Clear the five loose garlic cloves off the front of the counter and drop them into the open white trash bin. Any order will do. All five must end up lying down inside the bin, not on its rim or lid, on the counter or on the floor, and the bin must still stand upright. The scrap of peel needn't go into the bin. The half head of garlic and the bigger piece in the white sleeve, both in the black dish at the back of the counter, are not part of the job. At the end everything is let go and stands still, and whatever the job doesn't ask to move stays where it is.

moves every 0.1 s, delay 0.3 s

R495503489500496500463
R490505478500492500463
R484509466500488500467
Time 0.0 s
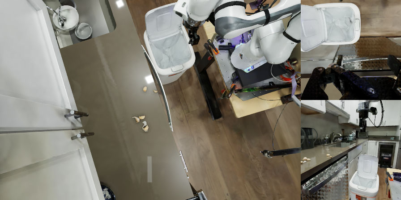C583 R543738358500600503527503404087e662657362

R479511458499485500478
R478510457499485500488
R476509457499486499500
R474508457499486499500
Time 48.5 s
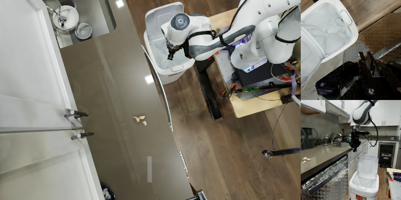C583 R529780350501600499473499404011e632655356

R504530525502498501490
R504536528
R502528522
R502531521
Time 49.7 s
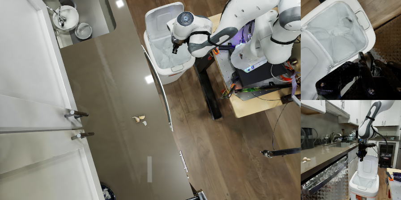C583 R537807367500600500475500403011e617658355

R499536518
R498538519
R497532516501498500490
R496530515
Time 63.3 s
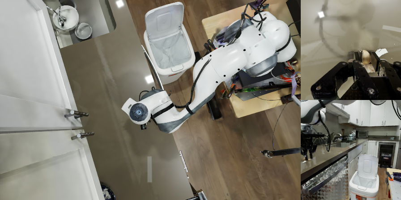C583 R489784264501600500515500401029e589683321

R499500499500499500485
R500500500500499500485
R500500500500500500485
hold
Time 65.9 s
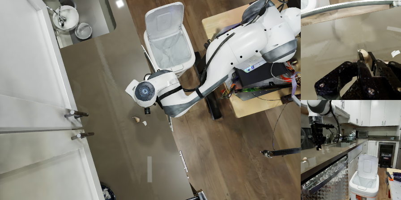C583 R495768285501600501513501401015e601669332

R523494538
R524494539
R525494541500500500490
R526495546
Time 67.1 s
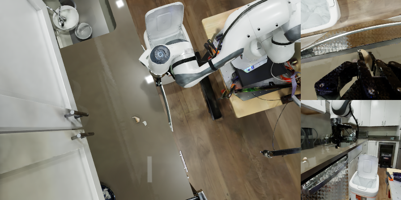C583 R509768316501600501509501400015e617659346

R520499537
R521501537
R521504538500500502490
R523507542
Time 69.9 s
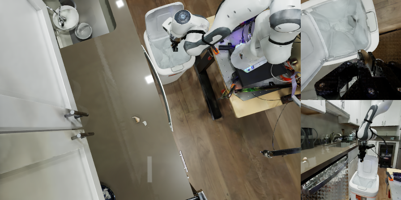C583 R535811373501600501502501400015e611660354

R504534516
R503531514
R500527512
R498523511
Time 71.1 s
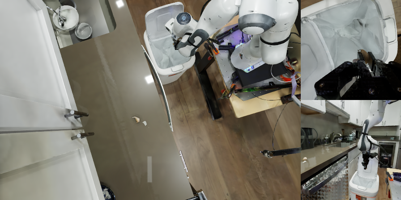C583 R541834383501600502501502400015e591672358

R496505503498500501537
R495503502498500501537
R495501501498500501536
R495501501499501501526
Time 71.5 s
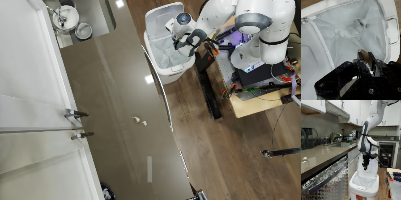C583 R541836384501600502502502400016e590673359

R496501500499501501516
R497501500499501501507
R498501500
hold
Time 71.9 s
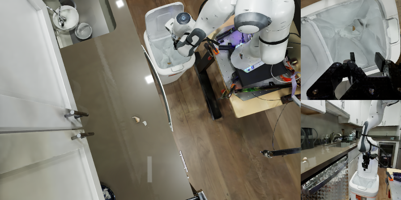C583 R540836385501600501501501400052e589674360

hold
hold
hold
hold
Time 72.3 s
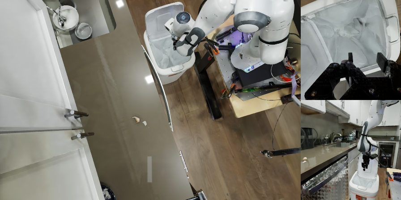C583 R540837385500600500501500400052e589674361

hold
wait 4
R498488495500503500490
R496477490500506500490
R493459482500510500493
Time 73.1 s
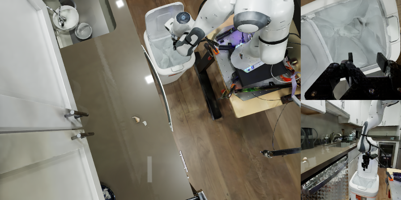C583 R540837385500600500501500400052e589674360

R491443474499513499500
R491428467499514499500
R494420463498515499500
R498417462498516499500
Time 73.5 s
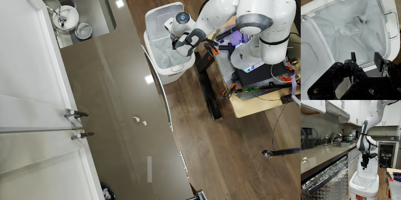C583 R536831383499600502495501400042e594670357

R502417462498517499500
R502419463498518498500
R502421463499518498500
R498425460499517498500
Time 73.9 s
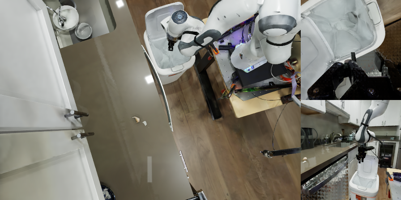C583 R530809372498600501482501402042e609661354

R493429458500517498500
R488437452501517498500
R484444448502517497500
R484459451503515497500
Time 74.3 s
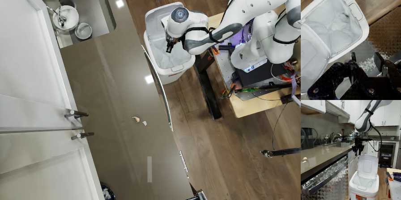C583 R527788360498600498467498406042e625656356

R484470456503514497500
R485479461503513497500
R489487474503510497500
R488492472503510496500
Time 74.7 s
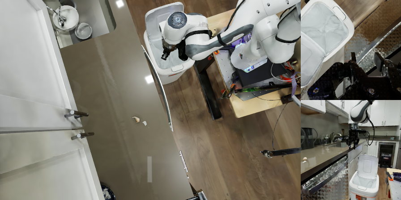C583 R520773343497600498455497411042e630655356

R486495469502511496500
R484495462502512496500
R487496468502510496500
R486498467502510496500
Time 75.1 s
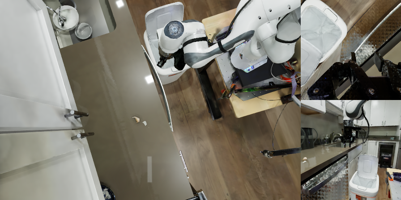C583 R517769335497600498450497414042e627656353

R485500466502511496500
R482501462502512497500
R486501469502510497500
R485501467502510497500
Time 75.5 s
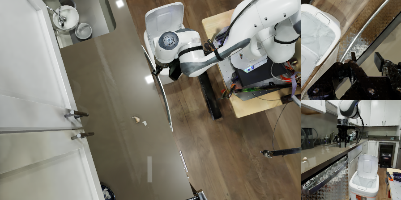C583 R511768323498600498443497418042e622657349

R484501465502511496500
R482500461502512497500
R485500468502511497500
R484501467503511497500
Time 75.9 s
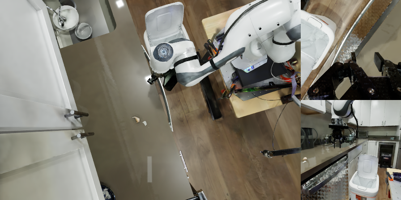C583 R507769312497600498437497423042e616659344

R484501465503511497500
R481501461502512497500
R485501468502510497500
R484501467502510497500
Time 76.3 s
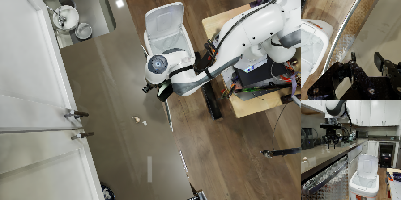C583 R502769301498600498431497428042e610662340

R483501466503511497500
R481500461503512497500
R484500467503510497500
R483501465503511497500
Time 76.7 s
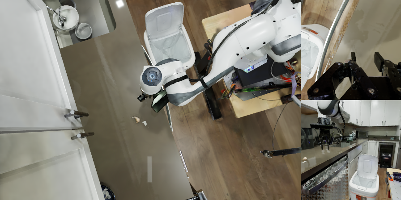C583 R497770290498600498426497433042e604666334

R482501464502511497500
R480500462502512498500
R483500468503510498500
R485500471503509498500
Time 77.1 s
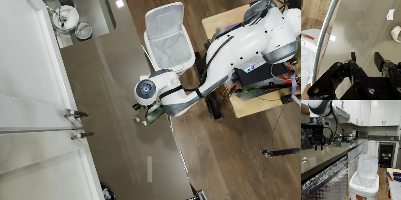C583 R492770279498600498421498438042e599671329

R487500475503508498500
R488499478503508498500
R490499481503507498500
R492498484503506498500
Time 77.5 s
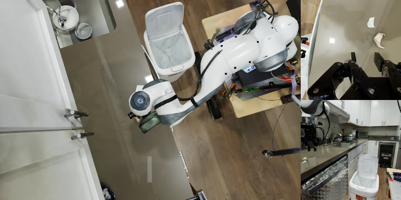C583 R487770269499600498418498443042e594677324

R494498487502506498500
R495498490502506498500
R496498491503505498500
R497498492503505498500
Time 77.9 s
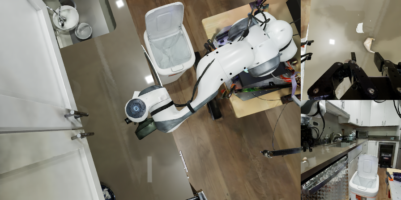C583 R485771265499600498416498445042e591682321

R497498491503505498500
R499498493503505499500
R500498496503505499500
R502498499503504498500
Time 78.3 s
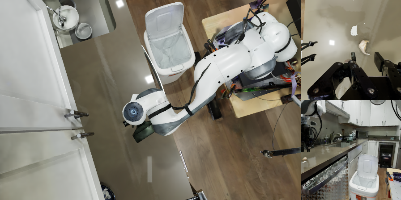C583 R483771262499600498416498447042e589685319

R502497501503504498500
R502497502503504498500
R502497502502504499500
R502497502502503499500
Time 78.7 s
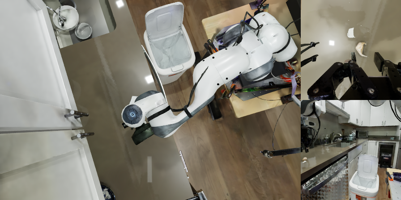C583 R482771260499600498415498447042e588687318

R501498502
R500499502
hold
R499501502
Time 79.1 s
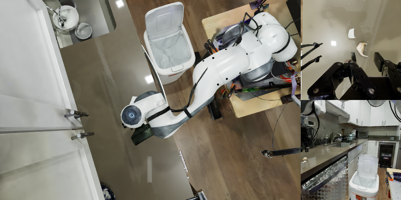C583 R483770260501600499414500450042e587687318

R499501502
hold
hold
hold
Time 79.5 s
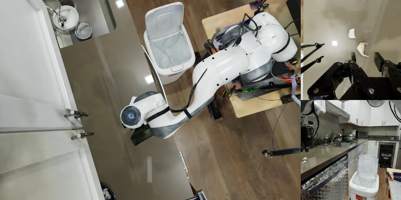C583 R483770260501600499413501450042e587688318

hold
hold
hold
R501511500
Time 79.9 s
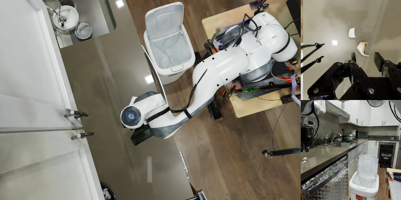C583 R483770260501600500413501450042e587688317

R501521500
R501528499
R500530499
R500525499
R500520499
R501515499
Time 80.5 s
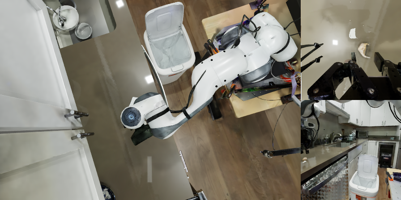C583 R483775260501600501413502450042e587689317

R501513499
R501512499
R501512499
R501511499
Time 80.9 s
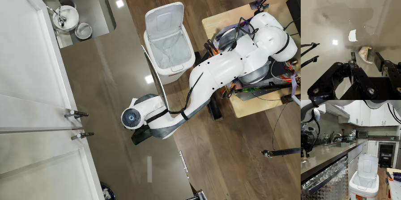C583 R483781260501600501413502450042e586691316

R501509499
R501508499
R502506498
R502505498
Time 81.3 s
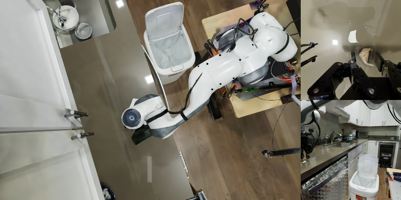C583 R483784260501600502413502450042e585691316

R502504498
R501504499
R501504499
R502503499
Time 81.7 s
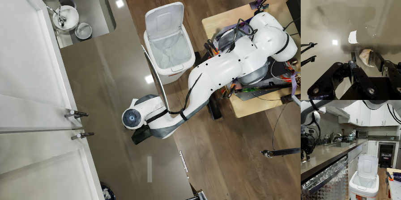C583 R483784260501600502413502450042e585691316

R503502499499500500460
R503500499499500500460
R504499499499500499462
R505500500499500499472
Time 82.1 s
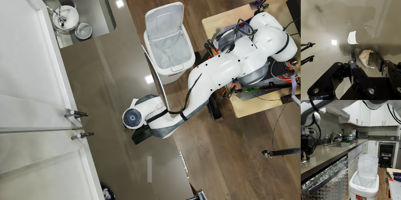C583 R482786260500600501413500450039e585691316

R504500500499500499482
R504500500499500499482
R503500500500500499482
hold
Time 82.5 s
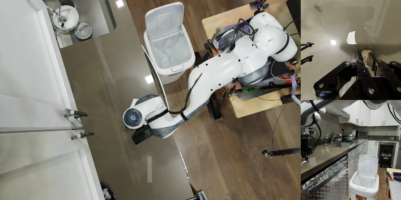C583 R482785260500600501413500450019e586691316

hold
hold
hold
hold
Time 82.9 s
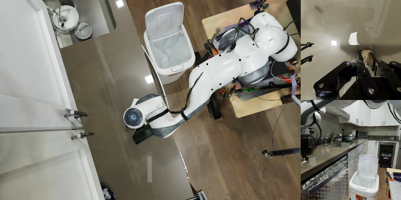C583 R483785260500600500413501450019e586690316

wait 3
R499488500
R499475500
R502459508
R504445516
R509450529
R514461541
R518474550
R517486544
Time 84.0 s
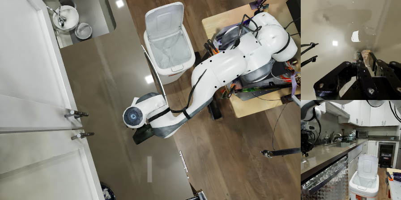C583 R485776261501600500413501450019e588687318

R517491544
R516494545501498503490
R517494549501498503490
R514494543501498503490
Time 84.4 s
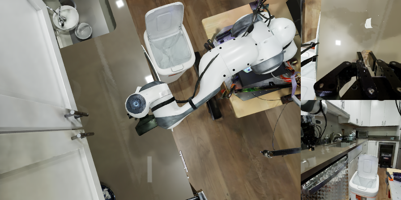C583 R489768271503600500413502452019e594678324

R514493544500498503490
R515494546500498504490
R516495550501498504490
R513496543501498504490
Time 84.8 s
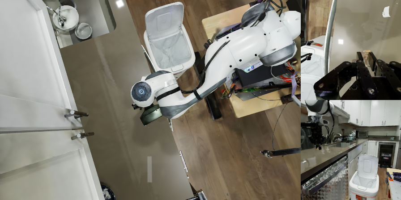C583 R496768283504600500413503452019e600670330

R513495543501498504490
R514495544500498504490
R515495549501498504490
R511495542501498504490
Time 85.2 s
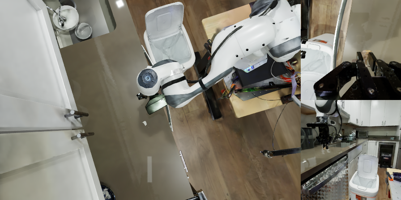C583 R501768295504600500413503452019e606665336

R512495544501498504490
R512495544500498504490
R514495549500498504490
R510495542500498504490
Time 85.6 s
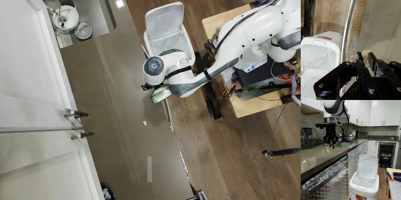C583 R506768305504600500412503452019e611662340

R511495543501498504490
R512495544501498504490
R513496547501498504490
R509496540500498504490
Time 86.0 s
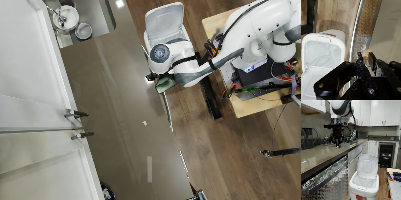C583 R511768316504600499412503452019e617659345

R510499542500498504490
R511501543501498504490
R512504548501498504490
R509503540501498504490
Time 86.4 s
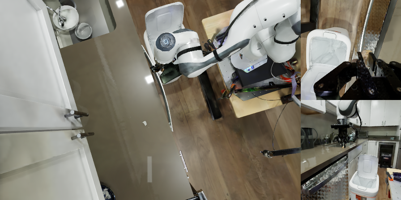C583 R516769327504600499412503452019e623657350

R509506540501498504490
R509509541501498504490
R510513544501498504490
R507511538501498504490
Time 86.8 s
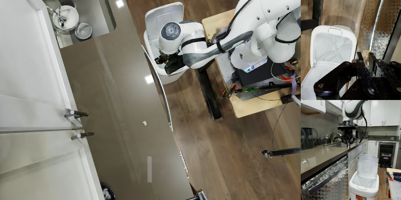C583 R522772339504600499412503452019e628656354

R507514537501498504490
R506518537501498504490
R507522539501498504490
R504518534501498504490
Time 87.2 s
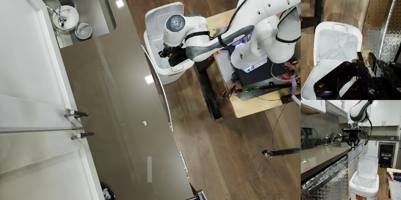C583 R526776347504600499412503452019e630655356

R503522533501498504490
R502526532501497503490
R502532534502498503490
R499528530502498503490
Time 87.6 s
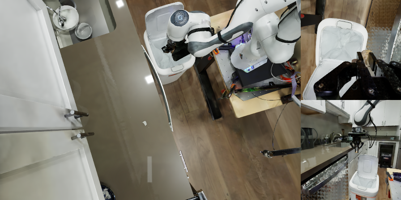C583 R531784356503600499412502452019e630655358

R498532528502498503490
R497535527501498503490
R497540528
R496533525
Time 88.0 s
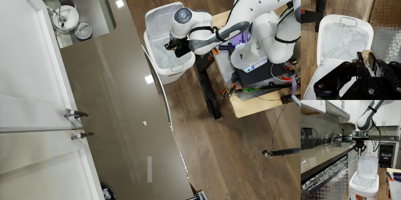C583 R535793363502600499413502451019e627656358

R496535527
R495536527
R496541529502499502490
R495534527502499502490
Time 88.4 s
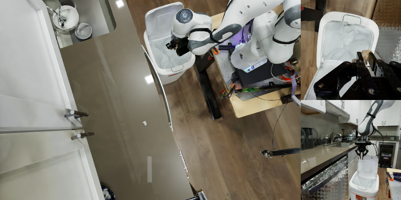C583 R537802367502600498413501451018e621657356

R495537527503499502490
R495538526503498502490
R495541527502498502490
R494536525502498502490
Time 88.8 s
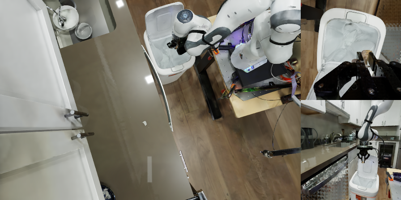C583 R540813372502600498413501452018e612660354

R492533524502498502490
R489528522502498502490
R488525520502498502490
R487521519502498502490
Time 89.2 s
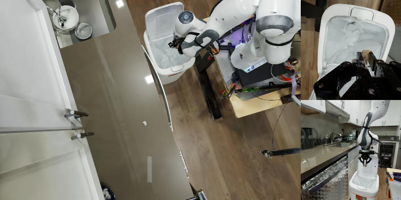C583 R543825377502600498412501452018e601665353

R487518517502498502490
R487515516502498503490
R487513515502498503490
R487512514502498503490
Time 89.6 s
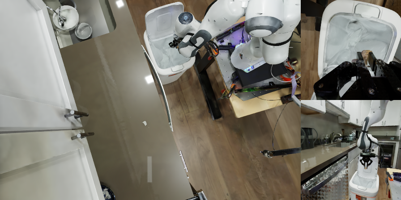C583 R544831380503600498413502451018e595669355

R488511514502499502490
R487511514502499502490
R487509514502499503490
R486507513502498503540
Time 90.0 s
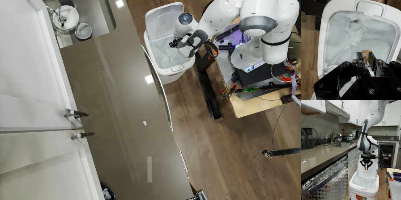C583 R544834381503600499413501451018e592671356

R487505512501498503540
R487503511501498503540
R486502510501499503540
R486501510502499503540
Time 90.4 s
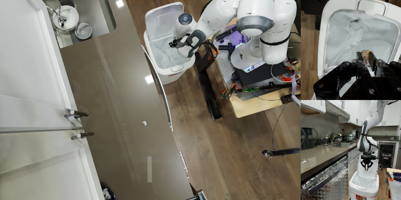C583 R545836382503600499413502451029e590672357

R486501510502499502539
R489502508502499502529
R493502507501499501519
R497502505501499500509
